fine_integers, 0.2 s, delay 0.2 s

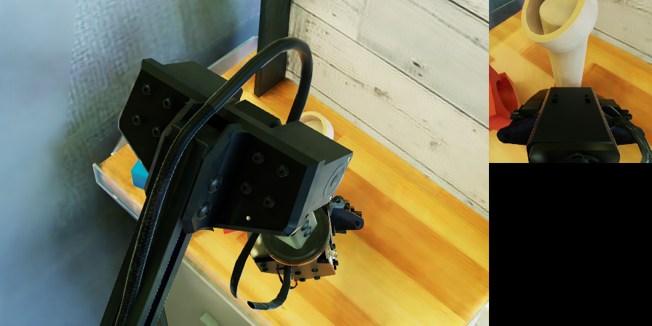R 349 125 32, 57 50 -65, 65 -76 0, 45. Camera 23 -139 670, 39 44 -81, 74 -67 0
34889,12463,3168,-24530,-9071,-11256,4530

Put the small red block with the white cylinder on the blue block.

35230,13426,2564,-24483,-9188,-11185,3771
